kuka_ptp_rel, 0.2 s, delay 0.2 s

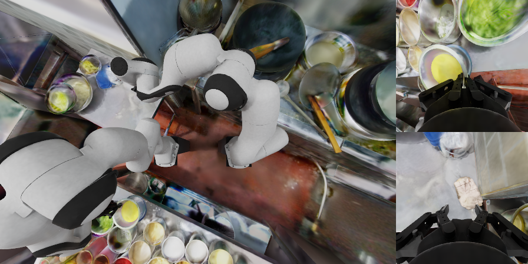R joints 26 38 40 -97 -49 139 -17, 392 375 139, 30 22 -93, 86 -49 16, 70. L joints 76 -8 64 -146 39 133 -82, -362 492 108, -19 -29 -94, 51 78 -35, 4. Camera -8 -32 864, 12 7 -99, 1 -100 -7

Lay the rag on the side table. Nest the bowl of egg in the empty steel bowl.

R: PTP_REL {A1 -3.56, A2 -3.96, A3 1.85, A4 -4.16, A5 2.98, A6 0.78, A7 -1.65}
R: GRIP(69.8)
L: PTP_REL {A1 1.34, A2 3.90, A3 -1.71, A4 -0.24, A5 -4.13, A6 2.84, A7 2.24}
L: GRIP(0.0)
